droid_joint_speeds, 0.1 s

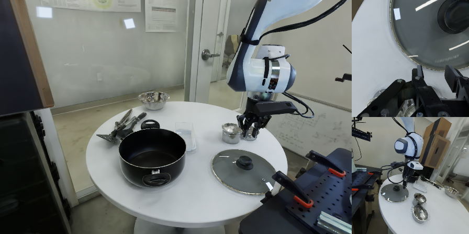R joints 31 25 -29 -148 50 167 -21, 410 -63 112, 2 -3 -100, 41 91 -2, 36. Camera 42 555 515, 73 -51 -45, -56 -83 3

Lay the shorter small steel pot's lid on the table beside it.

[-0.24, 0.15, -0.04, 0.27, -0.13, -0.15, -0.24, 0.59]
